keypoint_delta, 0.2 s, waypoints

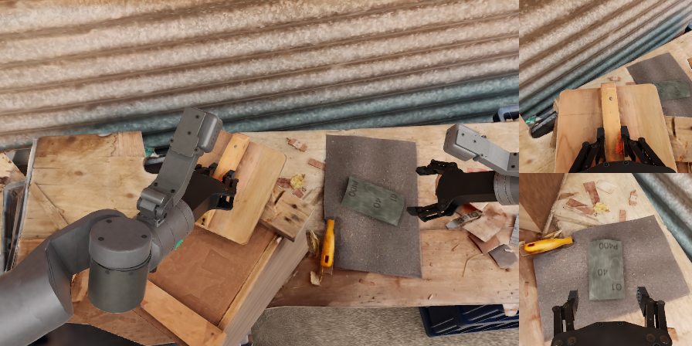R 275 802 330, -67 71 23, 33 1 94, 72. L -54 655 296, 35 64 68, 91 -5 -42, 19. Camera 912, 0 91 41, 100 0 0

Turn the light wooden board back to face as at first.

R501498501498499495500499504 L501500499490500506508498498
